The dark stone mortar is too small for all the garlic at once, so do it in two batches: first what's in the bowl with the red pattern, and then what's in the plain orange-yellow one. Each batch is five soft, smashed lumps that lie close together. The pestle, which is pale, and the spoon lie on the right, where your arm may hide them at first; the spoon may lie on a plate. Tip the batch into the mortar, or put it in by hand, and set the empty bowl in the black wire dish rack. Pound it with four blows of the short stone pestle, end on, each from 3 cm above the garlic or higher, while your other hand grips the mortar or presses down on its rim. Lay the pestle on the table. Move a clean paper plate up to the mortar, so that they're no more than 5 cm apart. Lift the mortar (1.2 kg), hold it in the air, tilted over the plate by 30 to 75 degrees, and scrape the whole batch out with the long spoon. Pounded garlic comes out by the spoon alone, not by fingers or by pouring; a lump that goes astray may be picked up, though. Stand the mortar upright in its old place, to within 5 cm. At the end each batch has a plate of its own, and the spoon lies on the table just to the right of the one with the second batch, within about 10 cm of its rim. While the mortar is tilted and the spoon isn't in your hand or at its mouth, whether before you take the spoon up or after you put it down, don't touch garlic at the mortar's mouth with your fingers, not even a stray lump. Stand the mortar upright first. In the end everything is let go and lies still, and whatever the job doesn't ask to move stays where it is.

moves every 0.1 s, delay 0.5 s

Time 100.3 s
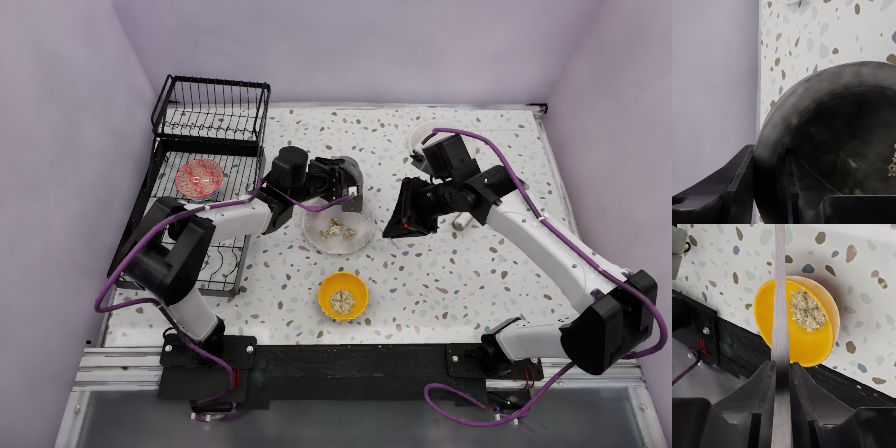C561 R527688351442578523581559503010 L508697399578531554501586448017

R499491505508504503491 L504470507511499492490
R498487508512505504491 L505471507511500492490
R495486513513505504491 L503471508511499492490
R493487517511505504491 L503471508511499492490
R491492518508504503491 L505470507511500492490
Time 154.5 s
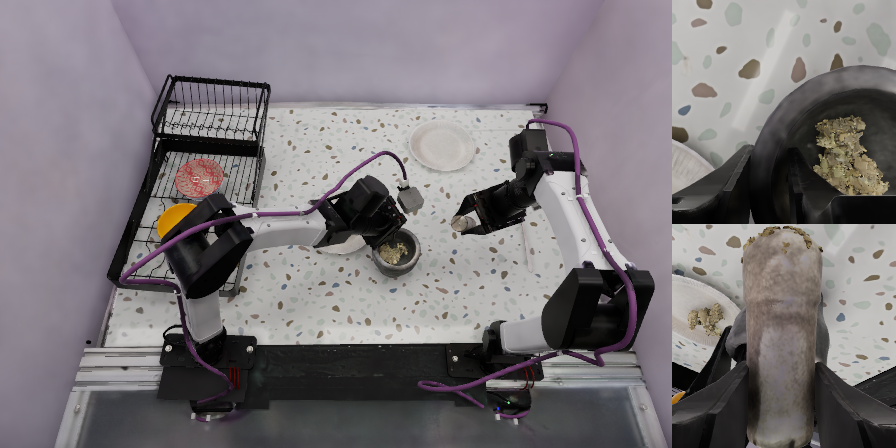C561 R569698360474595517535525410035 L535717366570564533543499410019

R467465477488508538490
R464466481489508537490
R462467485489508536490
R468471491491507530490
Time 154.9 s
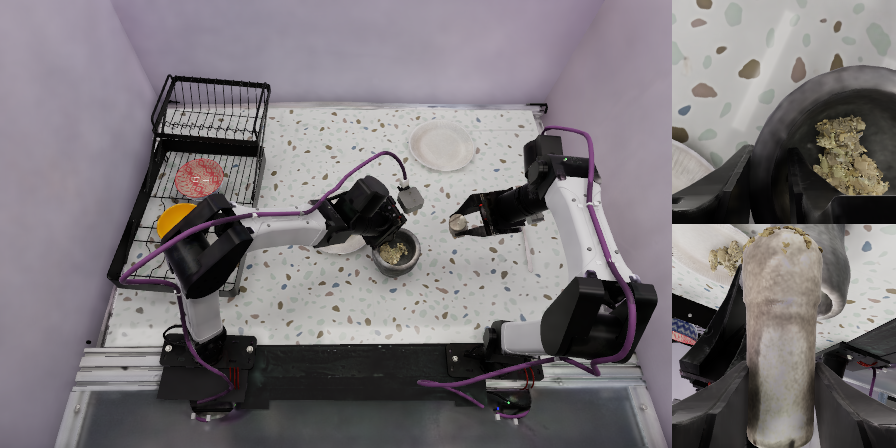C561 R564691355454587515521528406035 L535717366570564533543499410019

R470475499494505525490
R472478506496503521490
R473482508497502518490
R475483508497502517490
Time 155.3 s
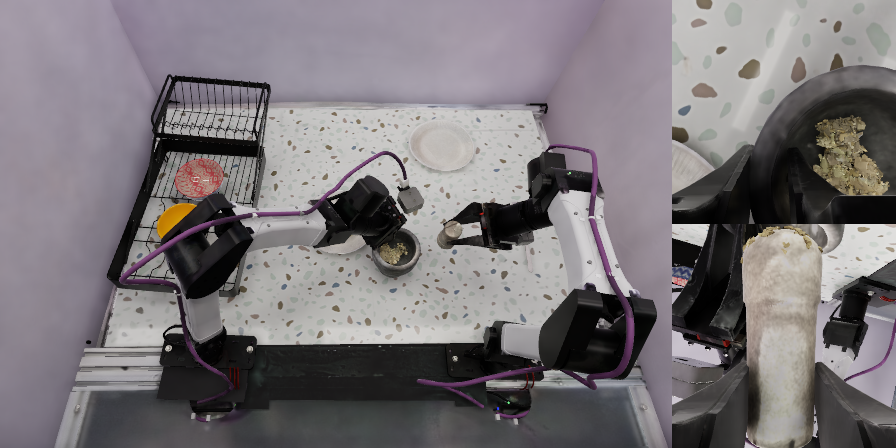C561 R558688348436576512508523403035 L535717366570564533543499410019

R478483508498503516490
R479482507499502516490
R480481506499502516490
R480481505498501515490
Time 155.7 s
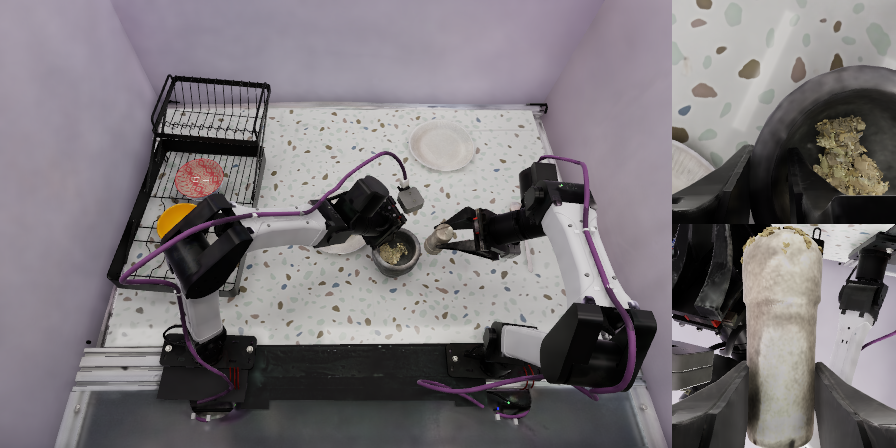C561 R552686346428569511502518402035 L535717366570564533543500410019

R482482504498500515490
R484481503498499514490
R487481503499499514490
R488481501499499514490
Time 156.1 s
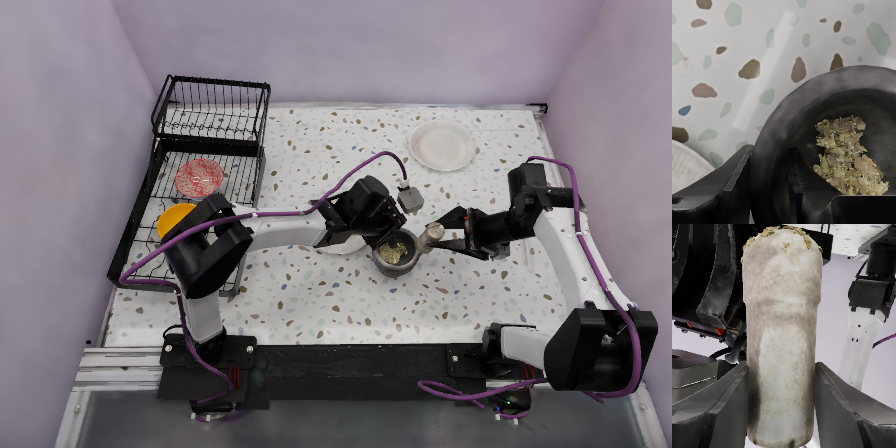C561 R548687347427567512499517401035 L535717366570564533543500410019

R489481501499498513490
R489481499499498513490
R489481499499497513490
R489482499499497513490
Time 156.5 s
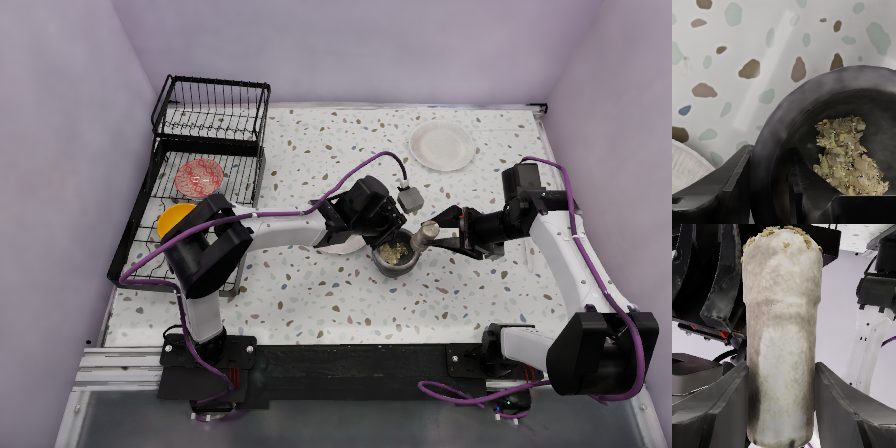C561 R546687348426566513497517401035 L535717366570564533543500410019

R490483500499498511490
R492486500500498509490
R495489500500499507490
R497491501500499505490
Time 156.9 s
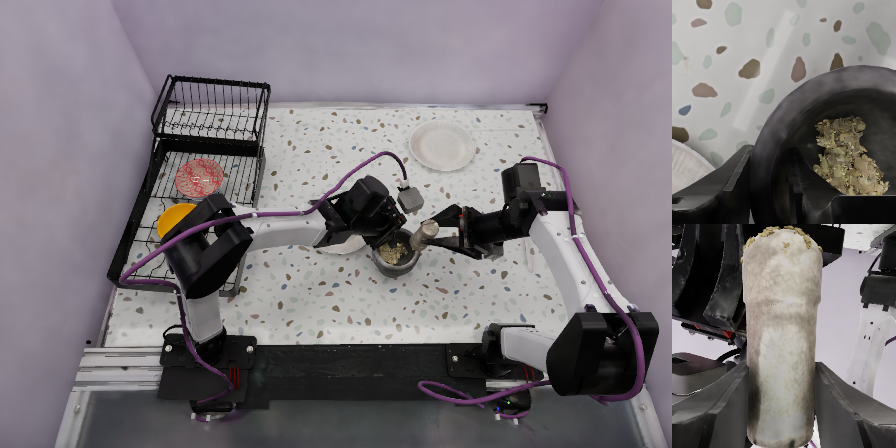C561 R545687349425565514496516401035 L535717366570564533543500410019

R498494501500499503490
R500496501
R500497501
R501497501
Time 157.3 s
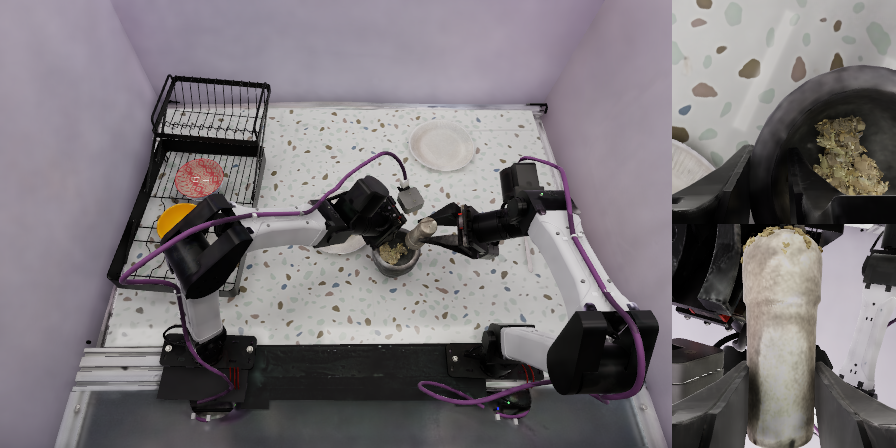C561 R544685348421560512496515401035 L535717366570564533543500410019

R501498500
hold
hold
hold
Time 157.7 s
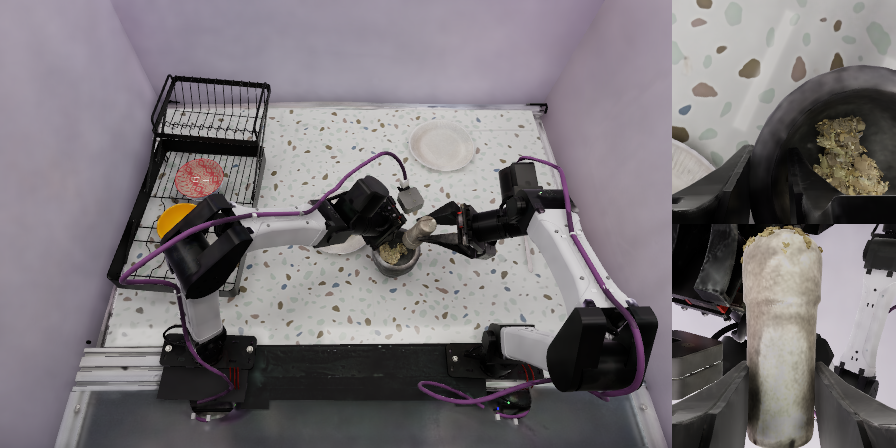C561 R543684348418557511496514401035 L535717366570564533543500410019

hold
R497515500
R493529502
R489543504
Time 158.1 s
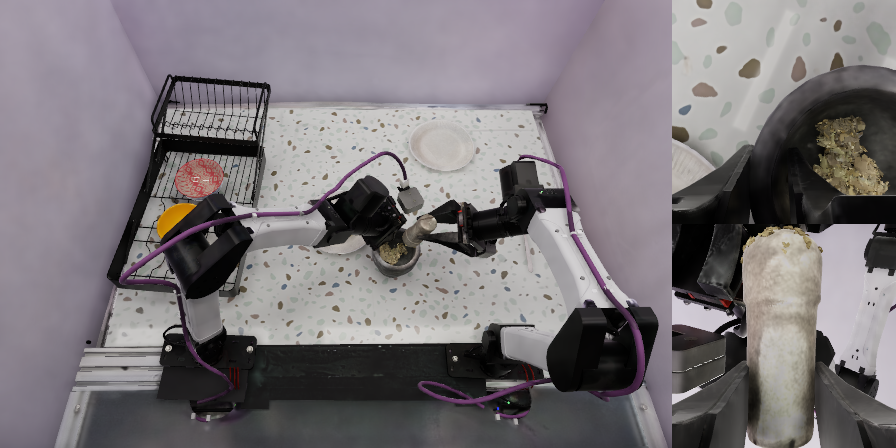C561 R543683349418557511496515401035 L535717366569564533543500410019

R490544503
R491545507
R493547512501503499490
R492553512501503499490
R494546510501503498490
R495539510502503498490
R496533510503503497490
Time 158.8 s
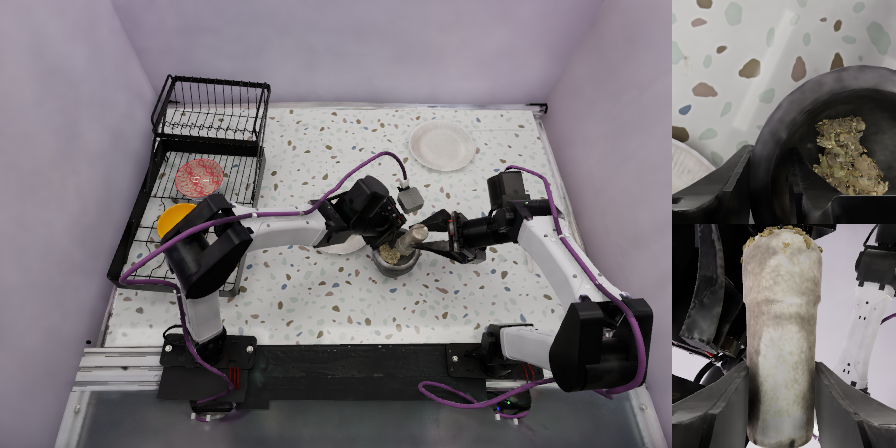C561 R540691348418556509498514401035 L535717366569564533543500410019

R502504505503503497490
R508478498500503497490
R516451493500503496490
R519433490501502497490
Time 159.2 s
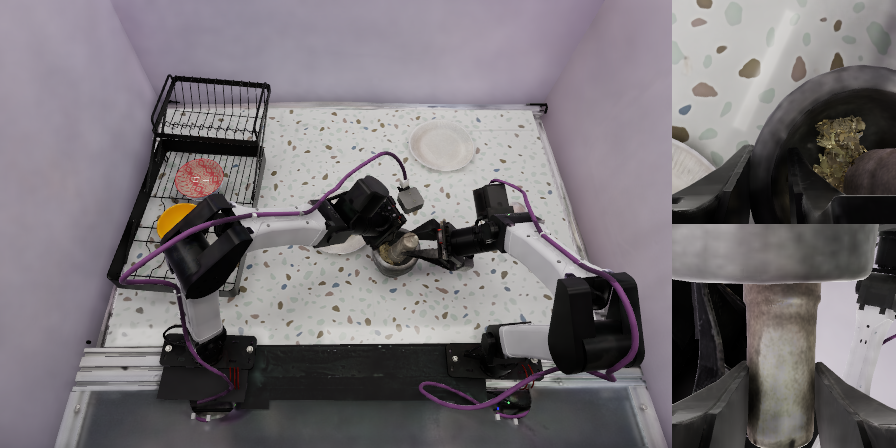C561 R537703350417555509498512401035 L535717366569564533543500410019

R521442489500501497490
R520460486495500497490
R509496489494499498490
R499525493493499499490
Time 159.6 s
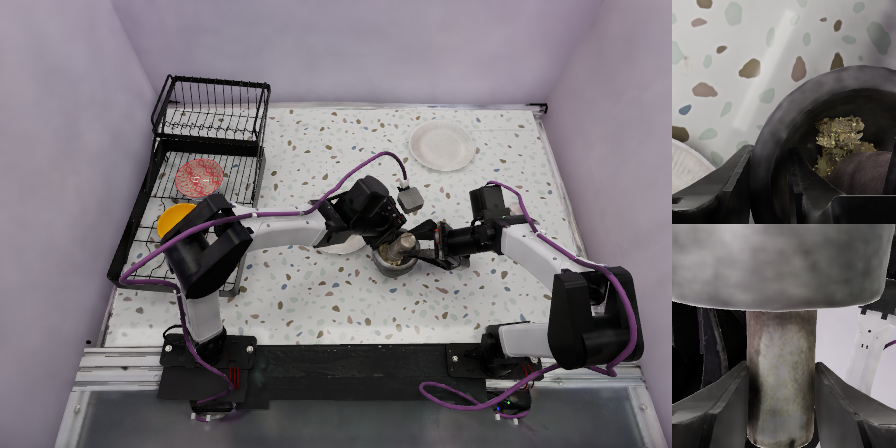C561 R537702350417555510498514401035 L535717366569564533543500410019

R491546497494498500490
R492546500495499500490
R491546506
R492544510
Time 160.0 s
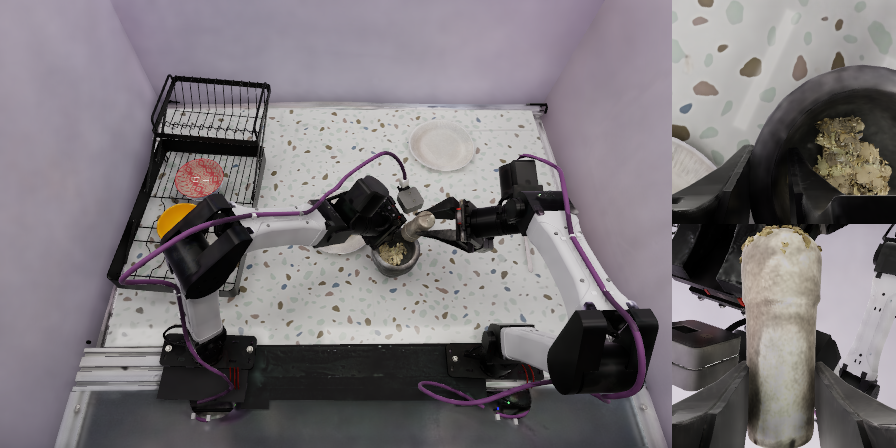C561 R543682351418556516495521402035 L535717366569564533543500410019

R490550511
R492544508
R493543509
R495543510502503498490
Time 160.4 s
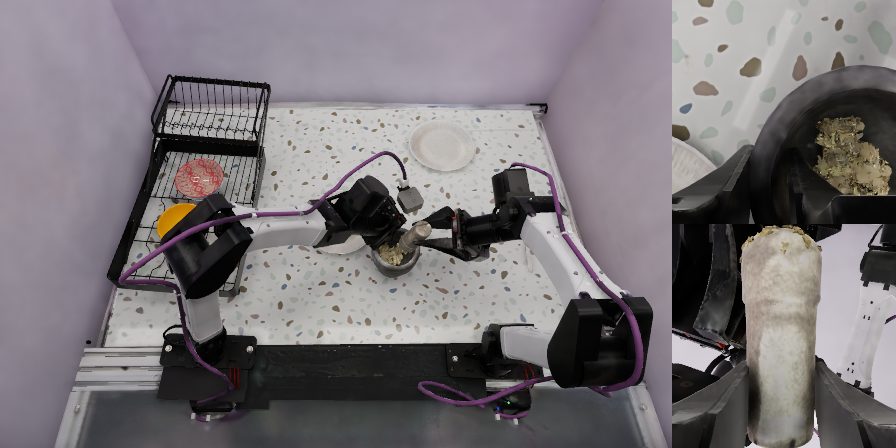C561 R541691350418556511497515401035 L535717366569564533543500410019

R500513505502503498490
R508484501501504495490
R517456497502504494490
R521436493502504495490
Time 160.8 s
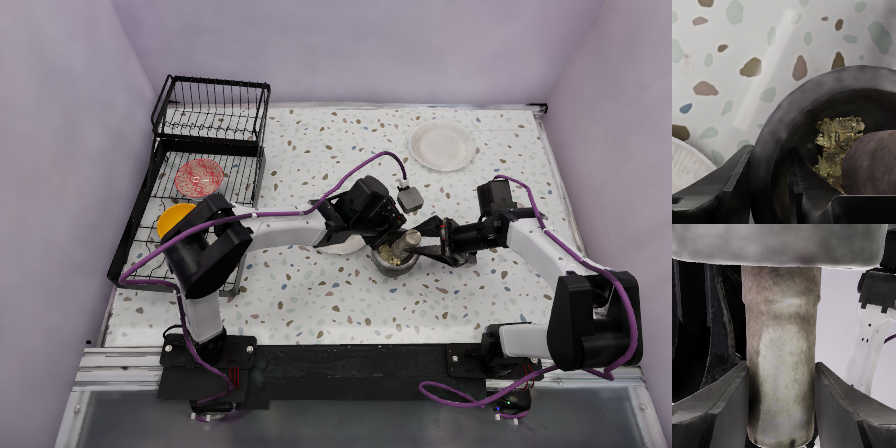C561 R539702351417556509498514401035 L535717366569564533543500410019

R520441485500502496490
R517457474495501496490
R506494478493499497490
R498524486492499498490
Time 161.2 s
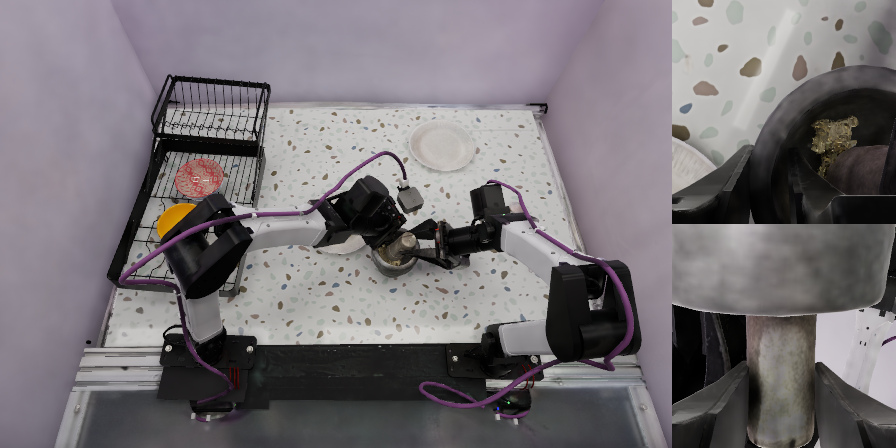C561 R537702351416554509499514401035 L535717366569564533543500410019

R492546495494499498490
R493546500495500498490
R492547505497501498490
R493547511500502498490
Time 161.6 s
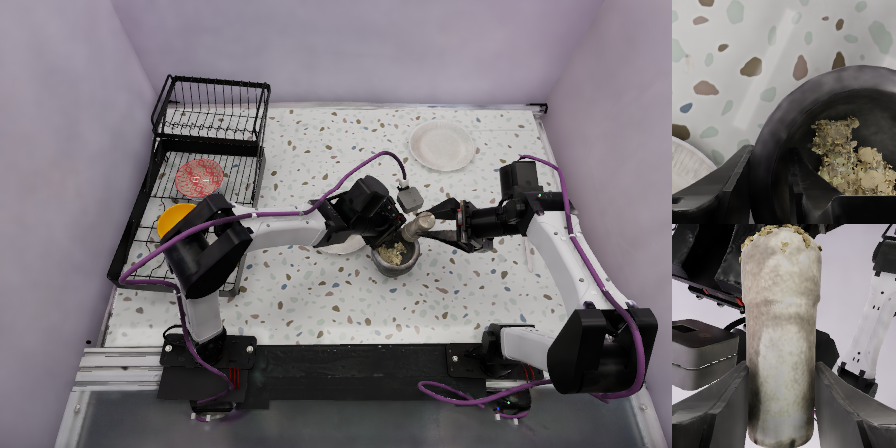C561 R543681349418555515496520402035 L535717366569564533544500410019

R492554512500502498490
R494548510500503497490
R495547510501503497490
R495547511503503497490
